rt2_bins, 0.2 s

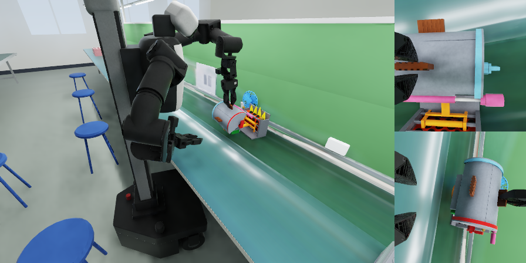R 155 -126 99, 86 41 -29, 45 -89 7, 40. L 393 5 215, 14 2 -99, 98 12 14, 17. Camera -78 -940 647, 23 83 -51, 96 -27 0

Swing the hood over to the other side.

0 128 128 128 128 128 128 142 124 127 127 129 117 128 213
